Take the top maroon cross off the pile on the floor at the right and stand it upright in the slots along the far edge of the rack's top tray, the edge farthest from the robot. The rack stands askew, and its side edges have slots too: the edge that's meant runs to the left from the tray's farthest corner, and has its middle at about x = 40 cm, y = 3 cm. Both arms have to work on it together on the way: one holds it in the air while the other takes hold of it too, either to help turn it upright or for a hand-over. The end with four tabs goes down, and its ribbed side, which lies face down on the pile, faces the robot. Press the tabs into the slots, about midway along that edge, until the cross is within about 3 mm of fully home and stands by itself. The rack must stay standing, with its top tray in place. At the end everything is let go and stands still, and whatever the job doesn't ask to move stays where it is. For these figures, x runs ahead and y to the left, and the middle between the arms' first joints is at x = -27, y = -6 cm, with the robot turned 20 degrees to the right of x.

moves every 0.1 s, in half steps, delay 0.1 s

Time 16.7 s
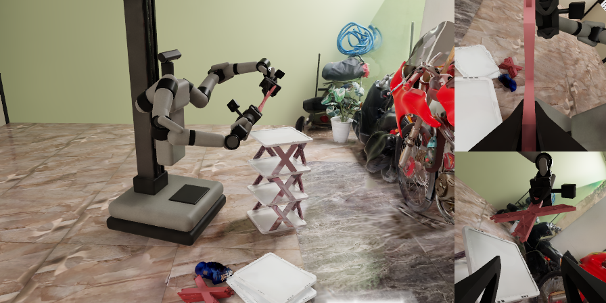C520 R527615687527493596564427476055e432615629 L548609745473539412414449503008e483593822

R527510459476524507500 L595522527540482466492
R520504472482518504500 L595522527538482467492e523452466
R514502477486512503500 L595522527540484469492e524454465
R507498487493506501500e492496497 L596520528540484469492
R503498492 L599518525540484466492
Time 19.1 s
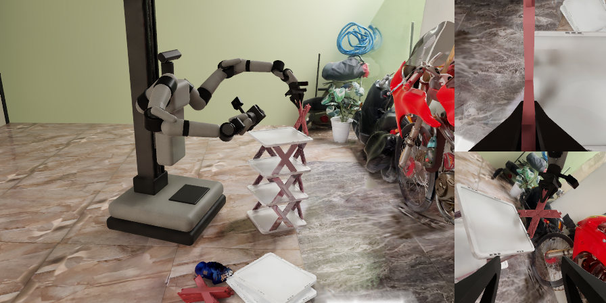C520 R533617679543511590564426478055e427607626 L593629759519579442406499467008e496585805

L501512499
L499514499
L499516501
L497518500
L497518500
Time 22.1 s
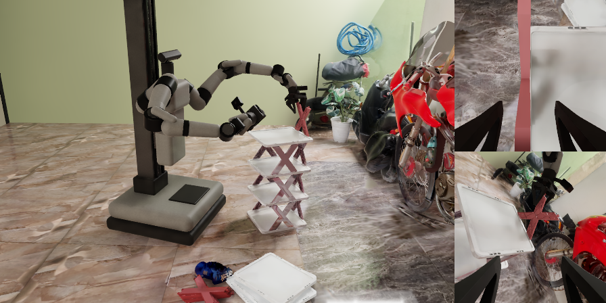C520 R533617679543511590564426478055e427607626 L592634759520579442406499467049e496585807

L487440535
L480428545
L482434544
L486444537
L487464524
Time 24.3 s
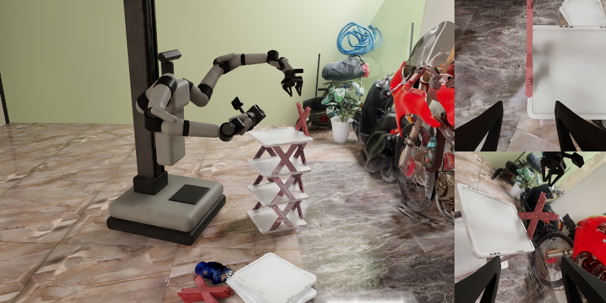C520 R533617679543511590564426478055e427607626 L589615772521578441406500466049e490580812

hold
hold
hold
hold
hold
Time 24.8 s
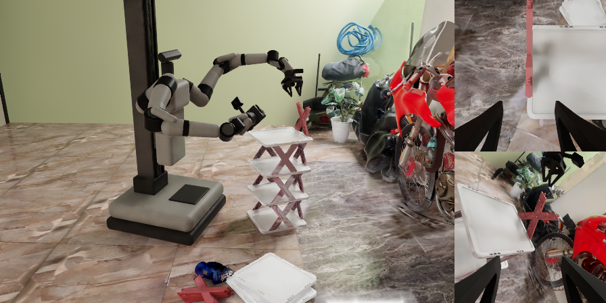C520 R533617679543511590564426478055e427607626 L588615772521578441406500467049e490580812

done
